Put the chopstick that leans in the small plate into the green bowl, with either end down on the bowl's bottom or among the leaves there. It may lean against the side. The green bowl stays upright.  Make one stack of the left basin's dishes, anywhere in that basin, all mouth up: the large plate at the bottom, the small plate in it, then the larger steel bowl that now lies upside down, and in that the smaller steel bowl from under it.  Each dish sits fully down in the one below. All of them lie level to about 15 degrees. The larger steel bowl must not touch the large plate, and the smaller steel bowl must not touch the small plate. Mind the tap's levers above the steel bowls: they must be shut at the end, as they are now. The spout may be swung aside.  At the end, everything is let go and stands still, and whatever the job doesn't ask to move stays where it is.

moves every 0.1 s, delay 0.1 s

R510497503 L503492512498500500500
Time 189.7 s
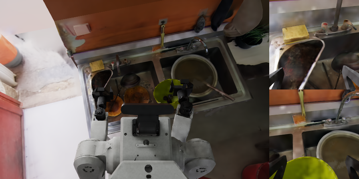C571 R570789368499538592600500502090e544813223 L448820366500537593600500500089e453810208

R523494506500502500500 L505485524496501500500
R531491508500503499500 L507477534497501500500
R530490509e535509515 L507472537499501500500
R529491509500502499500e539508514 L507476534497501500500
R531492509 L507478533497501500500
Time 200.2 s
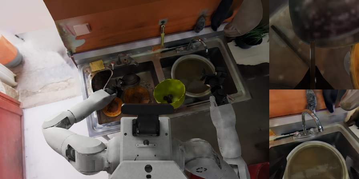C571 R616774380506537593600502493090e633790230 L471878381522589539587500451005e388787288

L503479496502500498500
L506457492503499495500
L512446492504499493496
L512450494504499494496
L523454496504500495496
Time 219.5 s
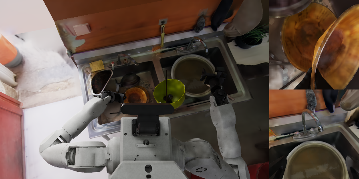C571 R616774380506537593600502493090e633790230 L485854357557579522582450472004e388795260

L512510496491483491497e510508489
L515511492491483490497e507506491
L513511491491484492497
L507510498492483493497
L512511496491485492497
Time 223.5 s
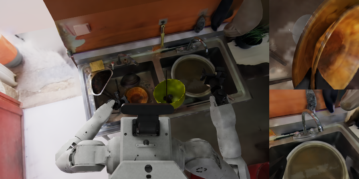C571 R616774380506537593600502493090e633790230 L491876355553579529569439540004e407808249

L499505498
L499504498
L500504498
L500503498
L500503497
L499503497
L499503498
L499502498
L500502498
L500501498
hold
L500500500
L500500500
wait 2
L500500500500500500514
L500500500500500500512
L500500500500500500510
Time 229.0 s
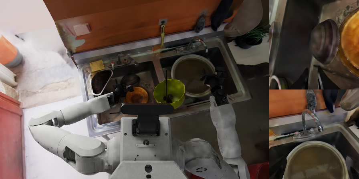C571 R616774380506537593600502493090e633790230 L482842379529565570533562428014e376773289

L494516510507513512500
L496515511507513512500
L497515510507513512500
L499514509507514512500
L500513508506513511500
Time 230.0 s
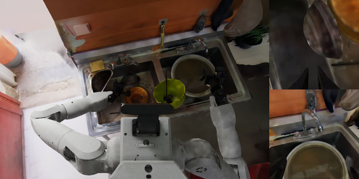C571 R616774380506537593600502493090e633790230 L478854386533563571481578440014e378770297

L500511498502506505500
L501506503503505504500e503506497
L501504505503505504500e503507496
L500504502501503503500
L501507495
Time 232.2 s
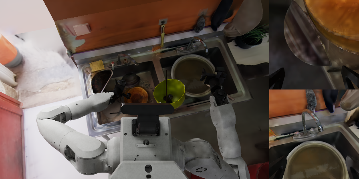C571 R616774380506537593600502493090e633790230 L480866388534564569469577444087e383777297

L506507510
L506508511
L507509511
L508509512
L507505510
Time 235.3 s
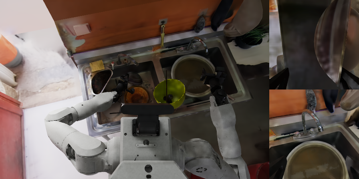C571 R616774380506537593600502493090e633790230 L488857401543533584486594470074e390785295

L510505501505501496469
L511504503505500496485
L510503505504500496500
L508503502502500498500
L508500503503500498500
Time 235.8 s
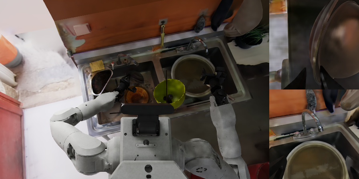C571 R616774380506537593600502493090e633790230 L493856405545520587493598481021e397790296

L509494508505500496500
L506496506503500497500
L504501500
L500503498
L499503498
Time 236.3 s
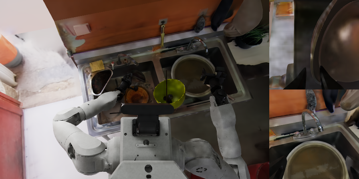C571 R616774380506537593600502493090e633790230 L495854407545514588497599486021e400792297

L498504498
L499503498
L500502498
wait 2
L500501500500500500479
L500500500500500500479
L500499500500500500491
L495500504500498501493
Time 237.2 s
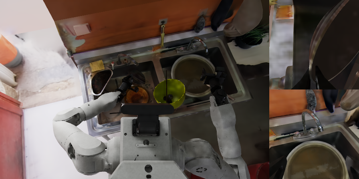C571 R616774380506537593600502493090e633790230 L497855405547514587498599485007e400792296

L496499505501498501494
L497499504501499501494
L496501504497497495494
L495503504494496489494
L502482501492497486494
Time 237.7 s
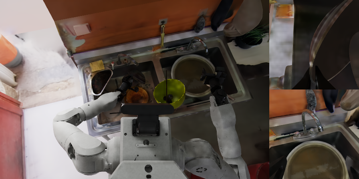C571 R616774380506537593600502493090e633790230 L497855406546515587503598482007e399792296

L509460498493497486494
L513453482494499483495
L513458465495501481500
L511477454493503483500
L510492451492503486496e487504468
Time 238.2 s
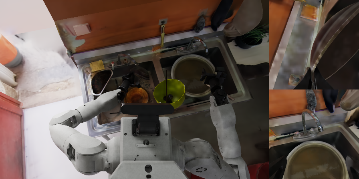C571 R616774380506537593600502493090e633790230 L500837401546512588530591472004e395792291

L508490459494502487496e490505470
L504487464492500485496
L503488463489500483496
L496493469486499485496
L491499475484498487496
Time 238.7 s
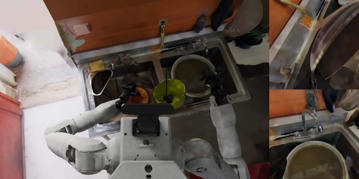C571 R616774380506537593600502493090e633790230 L502834383549515586551575458004e390793278

L488503479484497488496
L488501480485497487496
L491502478484498487496
L490502478484498487496
L490503479484497488496e490495479
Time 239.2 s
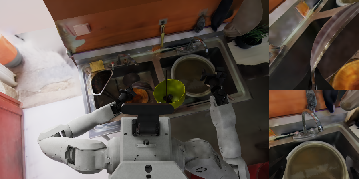C571 R616774380506537593600502493090e633790230 L496836374548529583567548444004e384790269

L491502480484497488496e491495479
L493503481483496488496
L495505480483496489496
L495503485483496490496
L496503487483496490496
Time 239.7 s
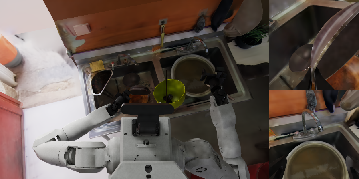C571 R616774380506537593600502493090e633790230 L491839366548545575579516440004e380788262

L498503489483495491496
L499503490484494491496
L501503491483494491496
L503505492483494492496
L503505494482494493496e510511493
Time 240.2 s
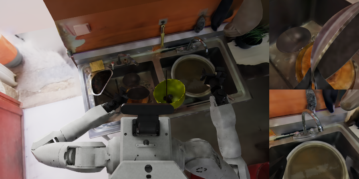C571 R616774380506537593600502493090e633790230 L488842362548560564585486449004e380787259

L506503495483494492496e514514493
L508505494483493492496
L508507492482493492496
L507507493481494492496
L505504497483493492496
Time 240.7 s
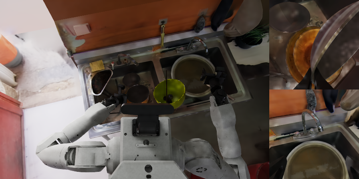C571 R616774380506537593600502493090e633790230 L488847359549573547587462468004e385792258

L505504497483493493496
L506505496482493492496
L507506495482494492496
L507506496482493492496
L506505496482493493496
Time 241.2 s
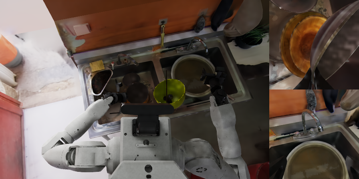C571 R616774380506537593600502493090e633790230 L488850358553580528584447494004e390797259

L506505496482493493496e502500514
L507505496483493493496e497496518
L503502501483493493497
L497505504484492495497
L500507502483492494497
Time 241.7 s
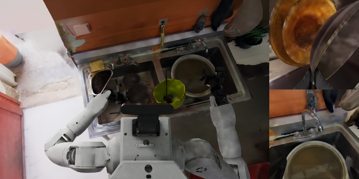C571 R616774380506537593600502493090e633790230 L491853355561579508576439522004e393798264

L504514499488495496496e499497514
L508514500494498497496e498496514
L505511502498499499497
L500507504498498499497
L503506502
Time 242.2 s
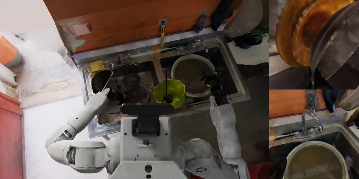C571 R616774380506537593600502493090e633790230 L491861354563578499573441536004e393798268

L504506500498499499497e499498506
L506505499e499498507
L505503501499499498497
L503503503
L503502502499499499497
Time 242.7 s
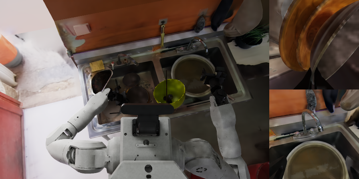C571 R616774380506537593600502493090e633790230 L491865354563577497572442538004e394798270

L503501501
L505498500
L506496500
L506497499
L506497499
L505497500
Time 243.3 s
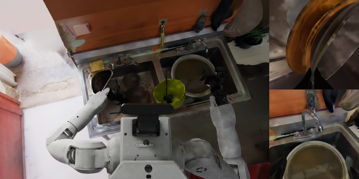C571 R616774380506537593600502493090e633790230 L489866354563578497572443540004e394798270

L503498500
hold
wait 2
L501503499500499499496
L501505497499500498497
L501507496499500498497
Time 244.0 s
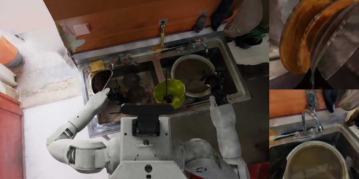C571 R616774380506537593600502493090e633790230 L491865355565576498571441540004e394798270

L500508496
L501509495499500498497
L500508496
L500507497
L500508497
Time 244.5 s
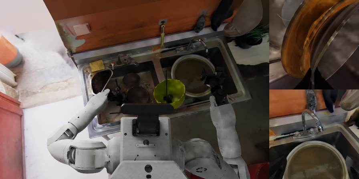C571 R616774380506537593600502493090e633790230 L492868354567574498568440541004e395799269

L500507498
L500508498
L500509498
L500508498
L500505497
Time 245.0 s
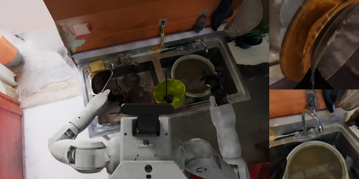C571 R616774380506537593600502493090e633790230 L493870354568573498568438540004e396800269

L498505497
L497504497
L498504497
L498505497
L498504498
L500500500
hold
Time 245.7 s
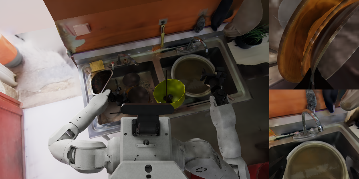C571 R616774380506537593600502493090e633790230 L493870354569573498567438540004e396800269

hold
hold
hold
L500500500500500500514
L500501500500500499509
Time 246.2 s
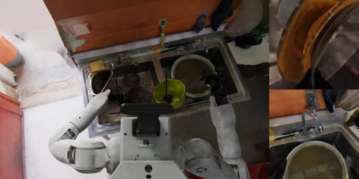C571 R616774380506537593600502493090e633790230 L493870354568573498568438540004e397800269

L500500500500500499507
hold
hold
hold
L486485501501500500500
L473471501501501500500
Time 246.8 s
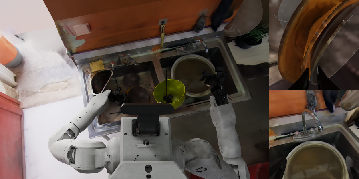C571 R616774380506537593600502493090e633790230 L493870354568573497568438540013e396799269

L472472502505507501500
L475483505509511503500
L486490507510513503500
L496490504510515501500e488486516
L498489504511516501500e486483519
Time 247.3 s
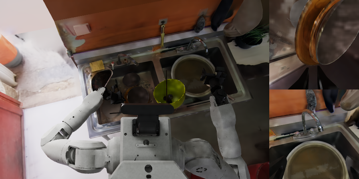C571 R616774380506537593600502493090e633790230 L484862353566575494574437522013e388793270

L493487507512515502500
L487487512512514503500
L491489508511515502500e486480519
L494491504510515501500e483475523
L490489508512516502500
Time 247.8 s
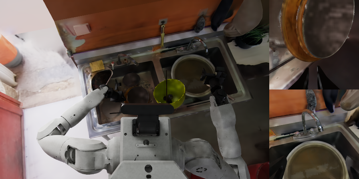C571 R616774380506537593600502493090e633790230 L484859353562577490577437489013e384787278

L486486515513515503500
L490486514512514503500e487474523
L493489509511515502500
L494489511512515502500
L494491511512515502500
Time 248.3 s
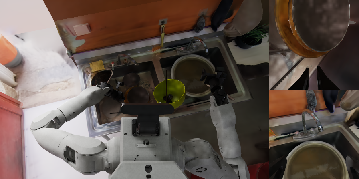C571 R616774380506537593600502493090e633790230 L481855356556582489571445456013e378776288

L495493507510515502500e492474524
L496493508510515502500e492471526
L494491512512516502500e493470527
L493489517515518503500e495472526
L494489517515519503500e497475524
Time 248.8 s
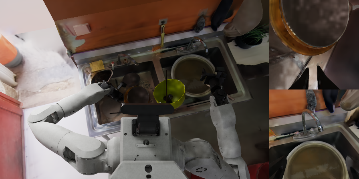C571 R616774380506537593600502493090e633790230 L480855356550585488559455433013e376769295

L496491516513519502500
L498493514511517502500
L500495513511515502500
L501497509510515502500
L503499508510516502500
